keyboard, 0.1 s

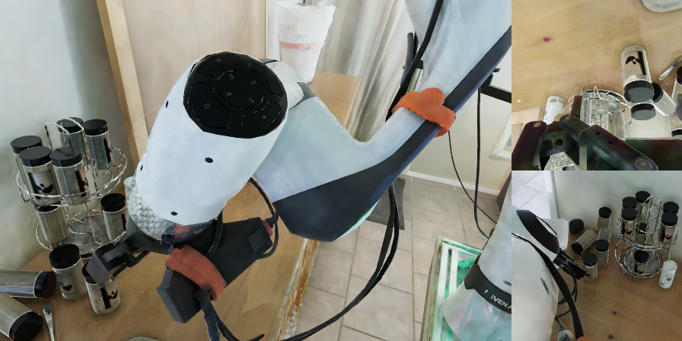R -140 368 351, -39 84 38, -65 5 -76, 87. Camera 520, 3 53 85, 100 -6 0

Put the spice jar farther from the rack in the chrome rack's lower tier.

> a4 f2 j1
